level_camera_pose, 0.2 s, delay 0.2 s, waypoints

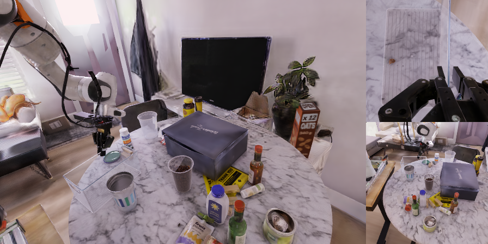R -406 462 641, -20 90 -38, -83 6 56, 20. Camera 579, -4 47 88, 100 9 0
R399616410480590462417506556020

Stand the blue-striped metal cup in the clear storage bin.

R403602414480590462417505556022
